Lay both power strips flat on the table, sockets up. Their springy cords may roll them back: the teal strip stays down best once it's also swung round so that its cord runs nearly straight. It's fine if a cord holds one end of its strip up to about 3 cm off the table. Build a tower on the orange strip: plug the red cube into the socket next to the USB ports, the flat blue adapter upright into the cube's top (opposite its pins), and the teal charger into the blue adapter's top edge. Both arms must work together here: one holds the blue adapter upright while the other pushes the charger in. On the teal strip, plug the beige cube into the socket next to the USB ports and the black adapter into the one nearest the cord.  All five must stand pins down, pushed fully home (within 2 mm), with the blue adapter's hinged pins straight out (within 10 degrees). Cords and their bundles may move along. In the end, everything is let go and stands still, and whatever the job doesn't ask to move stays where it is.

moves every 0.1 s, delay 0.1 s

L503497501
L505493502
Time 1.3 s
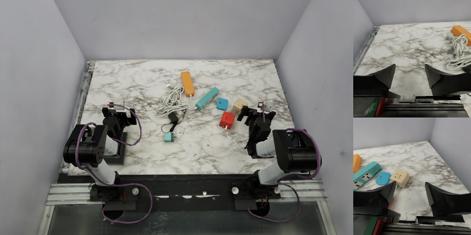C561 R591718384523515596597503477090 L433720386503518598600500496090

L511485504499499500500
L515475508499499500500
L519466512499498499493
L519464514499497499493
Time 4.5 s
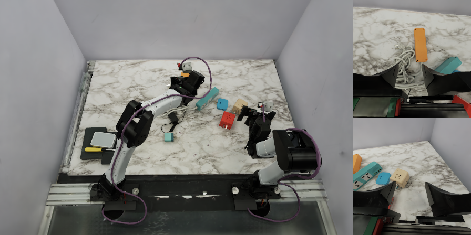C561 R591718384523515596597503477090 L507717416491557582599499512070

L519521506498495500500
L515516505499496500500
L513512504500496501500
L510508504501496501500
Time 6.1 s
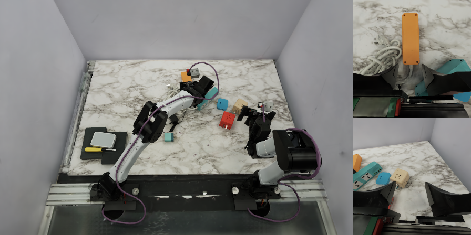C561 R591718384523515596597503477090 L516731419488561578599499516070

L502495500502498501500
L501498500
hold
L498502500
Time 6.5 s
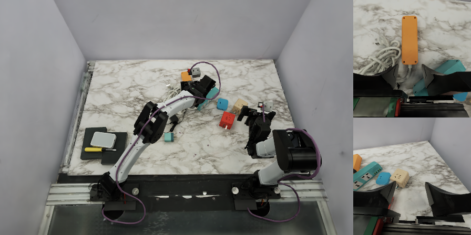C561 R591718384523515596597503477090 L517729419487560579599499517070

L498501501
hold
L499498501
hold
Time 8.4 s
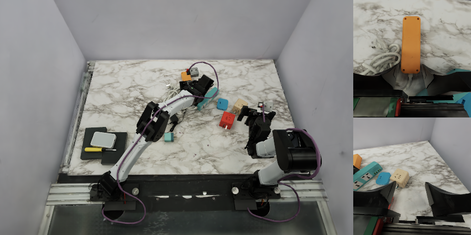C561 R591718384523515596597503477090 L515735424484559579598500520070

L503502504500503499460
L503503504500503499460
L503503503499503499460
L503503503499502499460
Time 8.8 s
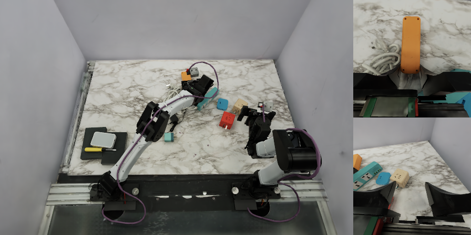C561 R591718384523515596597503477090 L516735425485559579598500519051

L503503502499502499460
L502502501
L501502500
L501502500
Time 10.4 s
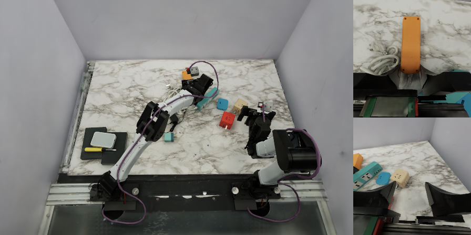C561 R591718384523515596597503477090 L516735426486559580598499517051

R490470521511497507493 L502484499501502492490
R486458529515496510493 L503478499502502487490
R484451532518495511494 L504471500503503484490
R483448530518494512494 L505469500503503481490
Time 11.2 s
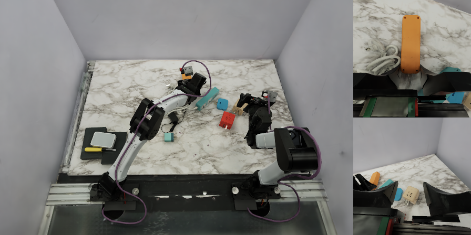C561 R585701397516498599597521485079 L515733426501561579596478515051

R485449515517493509495 L509463501507501480490
R483439518519492511500 L507461501508501478490
R480432518521491512500 L508458501508501475490
R479430516521489513500 L507457503508501474490
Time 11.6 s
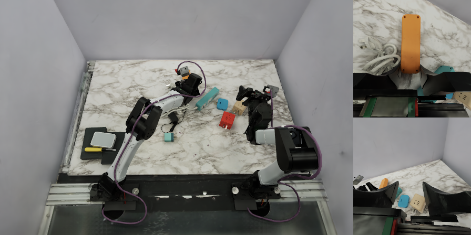C561 R582691401512489599595530492074 L516733425510559580592465515051

R479434513520489513500 L508456503509500475490
R479435512519488514494 L508455504509500474490
R478434512518487515494 L509453503510500473490
R479440510517488514495 L509453503510501474490
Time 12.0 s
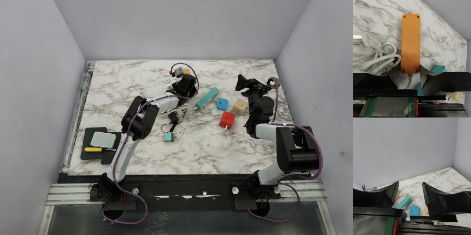C561 R577678406505477597591541505069 L516732425520556581584448515051

R478441510516486515500 L508451503510501473490
R476445511514485516500 L509449504511501471490
R479453510512486514500 L508450504510500474490
R478455512511485515500 L506449505511499473490
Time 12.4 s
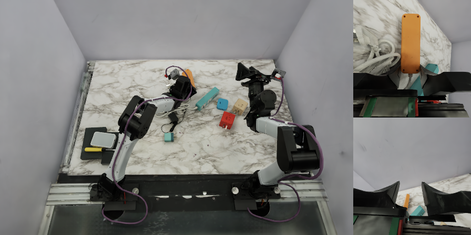C561 R572663410499464593583551521068 L517731424532550581572432513051

R476459513510484516500 L504448505511499471490
R480465511508486514500 L502450505511499475490
R478462509508484515500 L501451505511499472490
R477460506508481516500 L501453504510498470490
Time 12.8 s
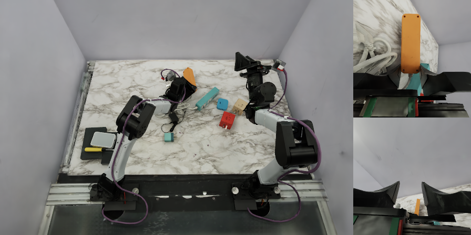C561 R567655414493458591573560533068 L518728425540540583559420511051

R473458508507478517500 L501454503510498467490
R470461510505476518500 L500456502509499465490
R467475512501475518500 L500459502509499464490
R464488516497474518500 L500463501509499464490
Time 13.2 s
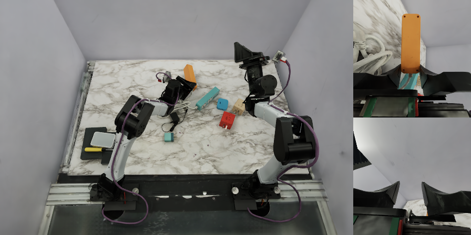C561 R561643417485450585555567550068 L518722426547525585536407507051

R465509520492477515500 L501467500509500466490
R467523522489479512500 L501472497507500468490
R471527519488483509500 L500477495505501472490
R475530516488486507500 L500482494503501477490
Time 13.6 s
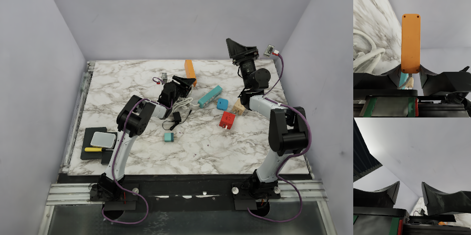C561 R552650424474455586535578552068 L518715428550505586511401500051

R477531514489488506500 L499487493501501481490
R477533513489489505500 L499490493500501483490
R482524511492492504500 L498493494500500486490
R483525509491492503500 L498495495499500489490
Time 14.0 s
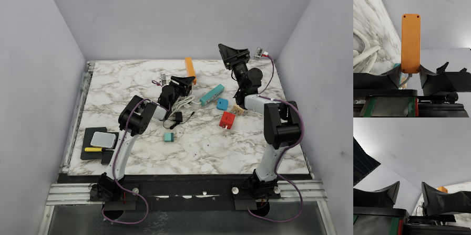C561 R546662428468465588527586544068 L518713428551496586498400497051

R483525508492492503500 L498497495498500492490
R481530509491491504500 L498499495497500494490
R483526508492493503500 L499499495497500494490
R482529507491493503500 L499499495497500495490
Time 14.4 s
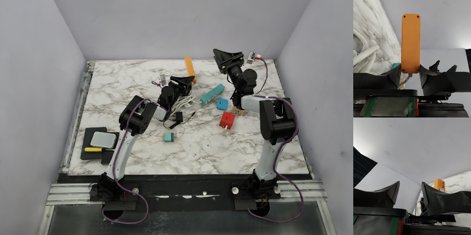C561 R542673430463474589522591536068 L518712428551494586495400496051

R481527505491493503500 L499500496498500495490
R480531505491492504500 L500501496498500497490
R483526505492493503500 L501502497
R483529504491493503500 L501503498
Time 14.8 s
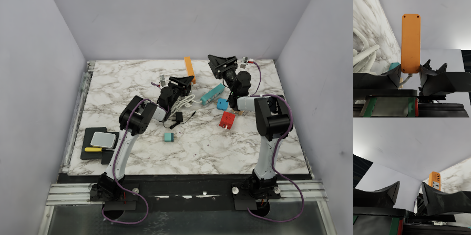C561 R537684431459482589518594527068 L517711427550492586491400496051

R484528503491494504500 L501504499
R481532503490493504500 L502504499
R484526503492494504500 L502504499
R483528501491494503500 L502504499
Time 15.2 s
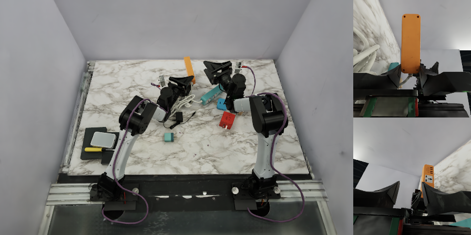C561 R533695431455491589515597517068 L517711427550492586490401496051

R485524501492494503500 L502504499
R485522500493495503500 L502504499
R486522501493495503500 L502504499
R487519500494495503500 L502504499
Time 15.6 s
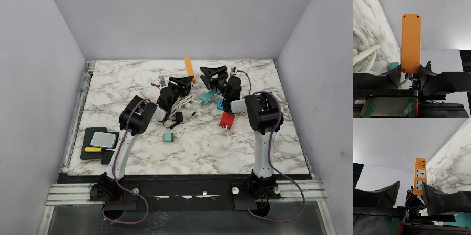C561 R530704431452498588513599509068 L517711427550492586490401496051

R489513500496496503500 L502504499
R491508501497497503500 L502504499
R492505501498497502500 L502504499
R492503501499497502500 L502503499
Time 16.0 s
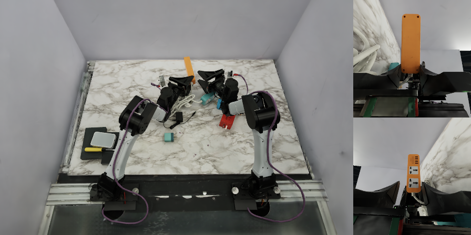C561 R528709430450503587511599503068 L517711427550492586490401497051

R493503502499497502500 L501503499
R493504502499497502500 L501503499
R492505501499497502500 L501502499
R493502501 L501502499
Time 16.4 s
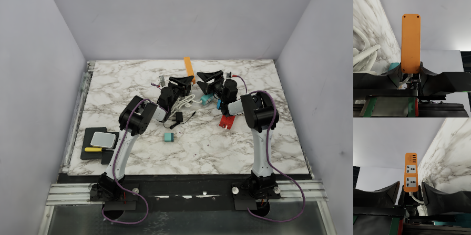C561 R527712430449504586510600501068 L517711427550493587491400497051

R494499501 L501502499
R495497502 L501502499
R495497502 L501502499
R495497502 L501502499
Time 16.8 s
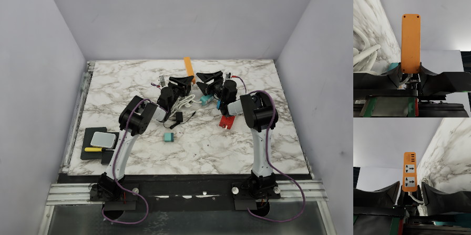C561 R527712430448505585509600500068 L517711427550493587491400497051

R495497502 L501502499
R496497502 L501502499
R497497501 L501502499
R499498500 L501502499
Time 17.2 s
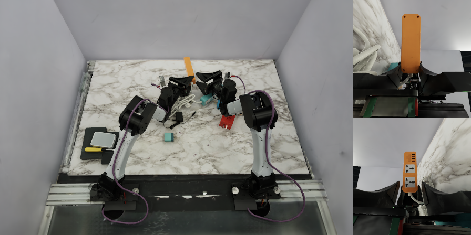C561 R526712430447504585509600501068 L517711427550493587491400497051

L501502499
L501502499
L501502499
L501502499
L501502499
R497499504501499500500 L501502499
R494499508501497500500 L501502499
R487499515502494499500 L501502499
R482500519502492499500 L501502499
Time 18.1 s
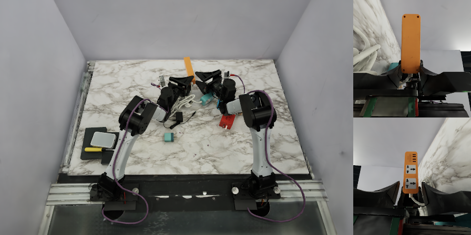C561 R524711432445501584508600503068 L517711427550493587491400497051

R481503520500493498500 L501502499
R482506517499494498500 L501502499
R486509510497496497500 L501502499
R489509509497498497500 L501502499
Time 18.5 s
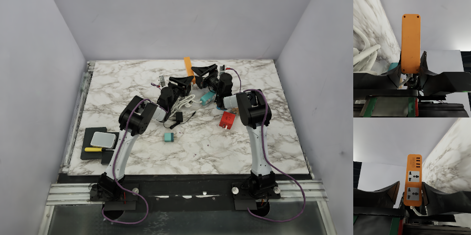C561 R519710439440499580507600507068 L517711427550493587491400497051

R491509508497499497500 L501502499
R493507509 L501502499
R494507509 L501502499
R496507507 L501502499
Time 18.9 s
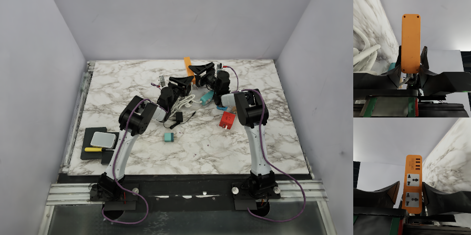C561 R516710441439500579507600506068 L517711427550493587491400497051

R496507507 L501502499
R495506507 L501502499
R496506508 L501502499
R497506506 L501502499
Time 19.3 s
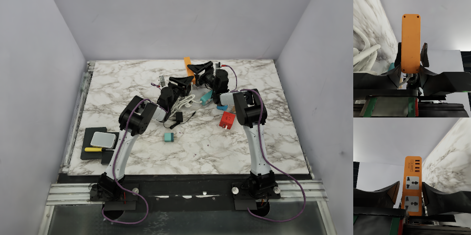C561 R515711443439500579507600506068 L517711427550493587491400497051

R499506504 L501502499
R501506503499502498460
R501505502499502498460 L501502499
R501505502499502498460 L501502499
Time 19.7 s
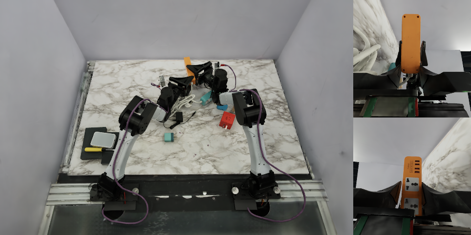C561 R514712443438501579508600505050 L517711427550493587491400498051

R501501502500501499460
R501501502500501499460
R501501502500501499460
R501501502
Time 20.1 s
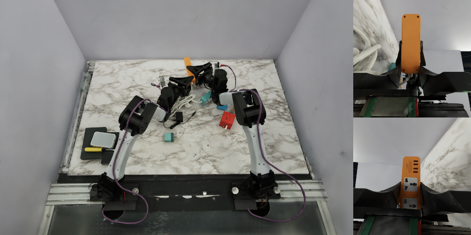C561 R514712443438501579508600504050 L517711427549493587491400498051

R501501502 L501502500
R501501502 L501502500
R501501502 L501502499
R501501501 L501502499
R501501501 L501502499
R501501501 L501502499
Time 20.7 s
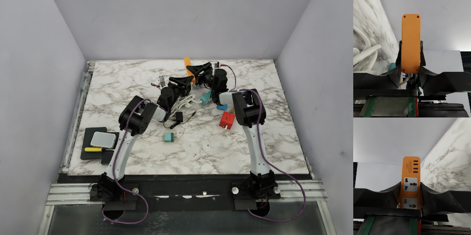C561 R514712443438502579508600504050 L517711427549493587491400498051

R501501501 L501502499
L501502499
L501502499
R501501501 L501502499
R501501501 L501502499
L502502499
R501501501 L501502499500501501519
L502502499500501501519
R501501501 L502502499500501501518
L502508499498501501505
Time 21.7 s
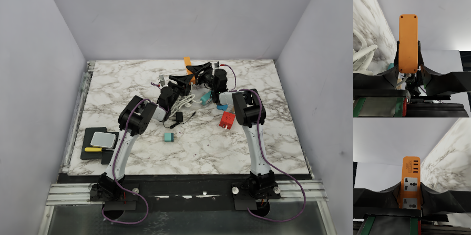C561 R514711444439501579509599505050 L517709427549492587490401496066

R501502500 L502509499
L502509499
R501502500 L502509499
L498509492
R501502500 L494509485
R501502500 L486508473498502503500
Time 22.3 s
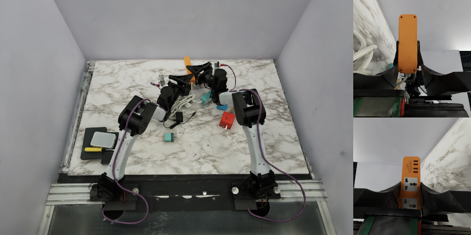C561 R513711443438501579509599505050 L515709427548492588491400496066

R502502500 L481507464499503504500
R509501504 L484506467500504504500
R517500508500504500490 L479500469503504510500
R523498512500506501490 L473499472505504517500
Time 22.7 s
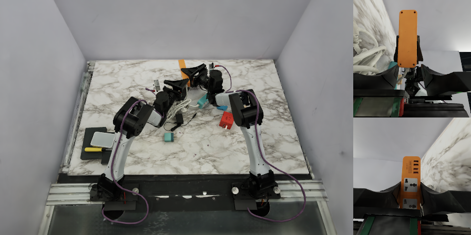C561 R507713439433503575510599505050 L509710418546496589492400499067

R525496514500507502490 L476498475505505518500
R526490514502508501490 L471493479508505523500
R526478515505509499490 L472491480509506527500
R528481515505511491490 L467487476510507531500
